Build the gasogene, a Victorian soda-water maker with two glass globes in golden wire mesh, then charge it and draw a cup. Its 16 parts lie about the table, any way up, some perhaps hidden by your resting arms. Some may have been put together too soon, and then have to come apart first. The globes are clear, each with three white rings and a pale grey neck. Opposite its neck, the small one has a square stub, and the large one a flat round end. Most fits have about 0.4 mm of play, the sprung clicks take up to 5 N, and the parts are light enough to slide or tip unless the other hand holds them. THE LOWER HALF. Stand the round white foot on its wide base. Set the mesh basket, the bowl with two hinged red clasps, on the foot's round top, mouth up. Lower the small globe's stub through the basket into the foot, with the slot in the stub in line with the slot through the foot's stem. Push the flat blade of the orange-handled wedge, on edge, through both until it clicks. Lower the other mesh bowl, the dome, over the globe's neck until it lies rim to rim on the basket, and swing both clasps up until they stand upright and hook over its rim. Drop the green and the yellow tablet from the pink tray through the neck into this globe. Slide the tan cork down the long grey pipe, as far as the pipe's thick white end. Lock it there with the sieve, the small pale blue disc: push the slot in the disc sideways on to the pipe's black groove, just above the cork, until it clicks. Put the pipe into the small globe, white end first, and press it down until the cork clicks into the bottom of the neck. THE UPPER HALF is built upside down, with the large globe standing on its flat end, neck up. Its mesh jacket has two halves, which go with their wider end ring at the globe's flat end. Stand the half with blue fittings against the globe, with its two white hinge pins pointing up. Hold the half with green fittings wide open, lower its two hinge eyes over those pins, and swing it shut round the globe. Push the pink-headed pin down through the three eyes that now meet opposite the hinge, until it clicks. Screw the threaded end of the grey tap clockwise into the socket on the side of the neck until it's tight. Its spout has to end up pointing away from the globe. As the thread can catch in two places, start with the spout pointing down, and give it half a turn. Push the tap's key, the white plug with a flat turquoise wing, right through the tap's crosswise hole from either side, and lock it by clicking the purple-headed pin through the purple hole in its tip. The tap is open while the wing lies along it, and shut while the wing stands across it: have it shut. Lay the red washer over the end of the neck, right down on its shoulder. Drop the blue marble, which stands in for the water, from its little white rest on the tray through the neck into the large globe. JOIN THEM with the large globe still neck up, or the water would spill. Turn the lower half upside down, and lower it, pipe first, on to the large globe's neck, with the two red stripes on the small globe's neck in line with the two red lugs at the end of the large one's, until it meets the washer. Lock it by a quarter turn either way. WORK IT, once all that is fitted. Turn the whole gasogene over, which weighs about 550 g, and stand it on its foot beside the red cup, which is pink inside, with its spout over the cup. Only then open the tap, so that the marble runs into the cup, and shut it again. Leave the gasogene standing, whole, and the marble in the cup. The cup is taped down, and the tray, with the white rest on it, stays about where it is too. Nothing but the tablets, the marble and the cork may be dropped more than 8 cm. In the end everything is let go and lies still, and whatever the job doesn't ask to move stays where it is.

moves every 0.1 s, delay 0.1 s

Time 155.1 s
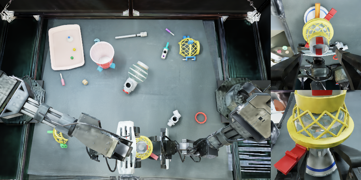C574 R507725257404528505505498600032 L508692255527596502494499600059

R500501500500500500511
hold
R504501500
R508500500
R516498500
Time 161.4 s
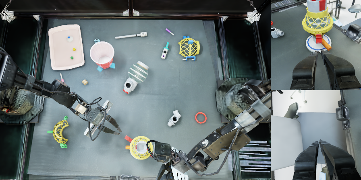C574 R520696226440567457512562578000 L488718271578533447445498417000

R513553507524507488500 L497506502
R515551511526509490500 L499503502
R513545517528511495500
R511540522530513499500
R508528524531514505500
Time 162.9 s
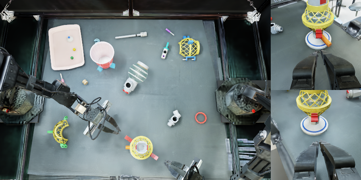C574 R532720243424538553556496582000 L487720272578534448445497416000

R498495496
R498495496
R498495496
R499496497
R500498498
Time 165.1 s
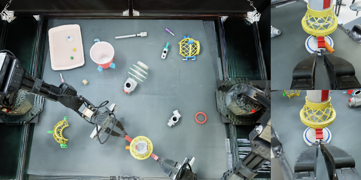C574 R524715246424536554556496583000 L494719268577536447445495417000

R490485508 L510480490500502497500
R489486509 L511481488499502497500
R489488508 L511483488499501497500
R489490508 L511485489500501497500
R492493506 L508487490500501497500
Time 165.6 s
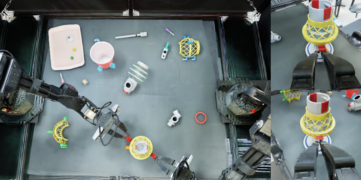C574 R521712248424535554557497582000 L496717266577536447445495417000

R494493505 L506488492
R494493505 L505489492
R495494505 L505489493499501497500
R495494504 L504490493
R497494504 L504489493
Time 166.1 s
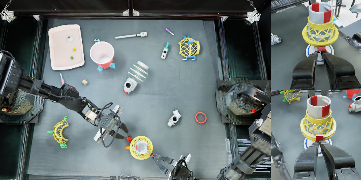C574 R520711248424535554557497582000 L498716266577536447445496417000

R497494504 L504490493
R497494504 L503492494
R497494504 L502494496
R497496504 L501495498
R497498504 L501495499
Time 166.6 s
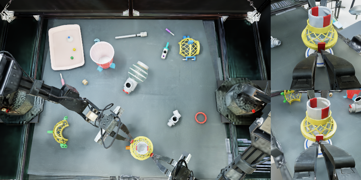C574 R520710248423536553556498583000 L498715265577534447444496417000

R498499505 L501496499
R498499504 L501497499
R498499504 L500497499
R498500504 L501497499
R498500504 L501498499
R498500504
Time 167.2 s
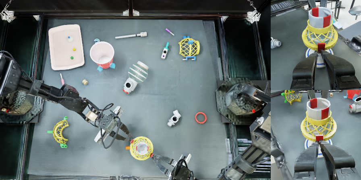C574 R519710248423536553556498583000 L499714265577534447444497417000

R498500504
R498500504
R498500504
R499500504
R498500503
R504498499 L494498503
R511497496 L488496507
R517496491 L482497512
R521496485 L479502516
R524498479 L479507519501499504500
R523498475499497500500 L482510520501498504500
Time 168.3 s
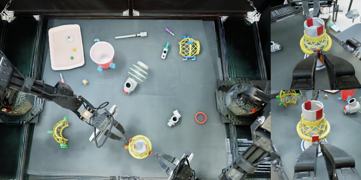C574 R522708250426535557560497580000 L494709265577530444442498419000

R520499476499496500500 L485511518501498504500
R518499478498496500500 L486512515501498504500
R517500479498497499500 L487512514501498504500
R517499479499497499500 L488512514501498504500
R517499478499496500500 L488513515501498504500
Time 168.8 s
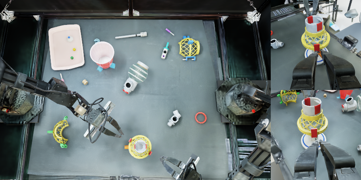C574 R526707247426535558561497580000 L490707268577530444442498419000

R517499479498496500500 L488513515501498504500
R515501480498496500500 L490514513501498505500
R512500482498496500500 L493513511501498505500
R511501483498496500500 L494514510501497505500
R510501484498497500500 L494515510501497504500
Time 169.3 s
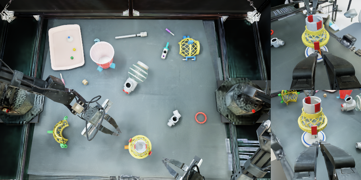C574 R528707246426535557560497580000 L488706269577530444442498419000

R510501484498497500500 L494515509501498504500
R510501484498497500500 L494515508502498504500
R508502487499497500500 L496513508502498504500
R505501492 L497510505501499503500
R502502497 L499506503
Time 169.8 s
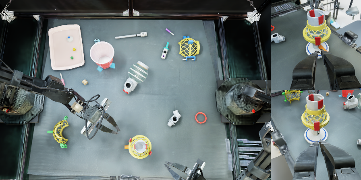C574 R531707242424535555558498582000 L487709271577533446443497418000

L499505501
L499503500
L499502500
hold
hold
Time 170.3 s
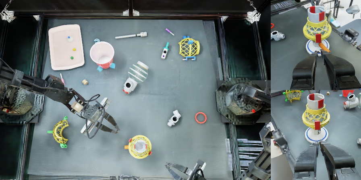C574 R531707242424536554558498582000 L487710272577534446444497417000

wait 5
L502495504500498499533
L505488508500497498533
L510475517500493496523
L514463524500490494505
L517454530500487493500
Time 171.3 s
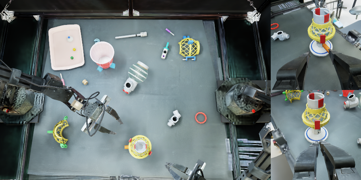C574 R531707242424536554558498582000 L488707275580533450448498415032

L518450534500486493500
L518449537499485493500
L517451540499484494500
L515453543498483495500
L513455545497483496500
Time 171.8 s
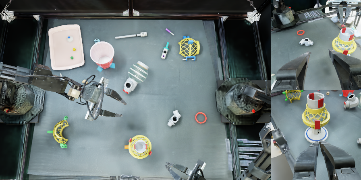C574 R531707242424536554558498582000 L493691291591528468467500406032

L509459548497482497500
L507463551497481499500
L503469553496480500500
L500473554495479502500
L495479554493478503500
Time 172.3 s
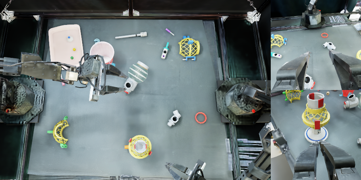C574 R531707242424536554558498582000 L493679314595529497498494400032

L491484555493478504500
L476495570488470510500
L462505585484462515500
L458511574485465515500
L461511554488472512500
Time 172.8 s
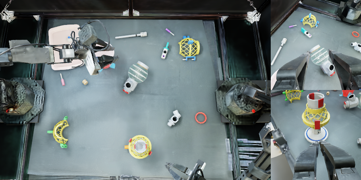C574 R531707242424536554558498582000 L479683344581550531547479414032

L464514536490478511500
L465517528490481510500
L463520524489482511500
L461525520489482512500
L459530513488483513500
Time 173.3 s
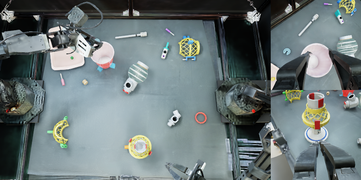C574 R531707242424536554558498582000 L462693355558570542574476437032

L458533508488484513500
L457535504488485514500
L457537501488486515500
L457537497488487516500
L457536494488487515500
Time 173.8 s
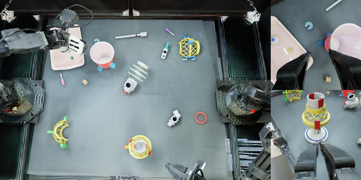C574 R531707242424536554558498582000 L445706355535585539589482458032

L458535492488488515500
L459534490488489515500
L468526492491491512500
L476519494493493509500
L487510496496497505500
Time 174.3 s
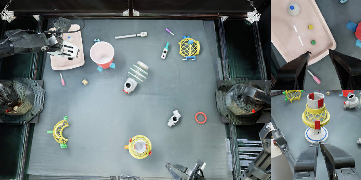C574 R531707242424536554558498582000 L429718351512595527597495475032

L494505498498499503500
L497502500
hold
hold
hold
hold
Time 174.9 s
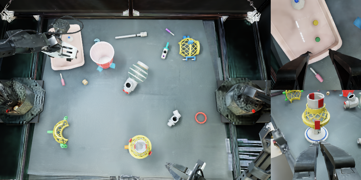C574 R531707242424536554558498582000 L427720350509596525597497477032

hold
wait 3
L500502503
L500506505
L500505504
L500503502
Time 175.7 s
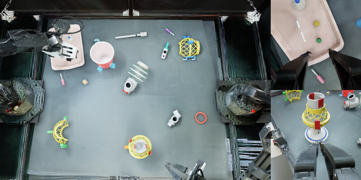C574 R531707242424536554558498582000 L426721351508597525597498477032

L500504501
L500507502
L500512503
L500517503
L500519503
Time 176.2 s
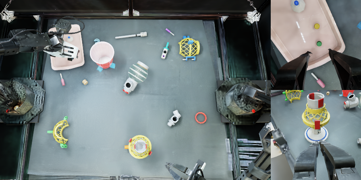C574 R531707242424536554558498582000 L427724352509596525597498477032

L500517503
L500512501
L499510501
L500509501
L499510500
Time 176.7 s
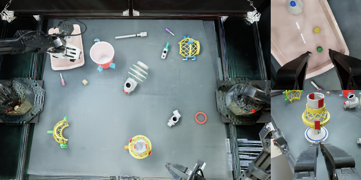C574 R531707242424536554558498582000 L427730354508596525597498476032

L499509500
L499509500
L499507500
L499506500
L498503499
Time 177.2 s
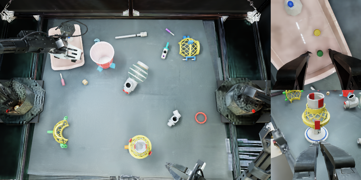C574 R531707242424536554558498582000 L427733355508596525597498476032

L498502499
L498502498
L498502498
L498502498
L498501498
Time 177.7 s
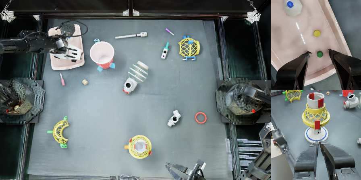C574 R531707242424536554558498582000 L428733355509596526597498476032

L498501498
L498501498
L498501498
L499501499
L499501499
L499501499
L498501498
L498501498500499500477
L499501499500499500477
L499501499500499500486
L500501498
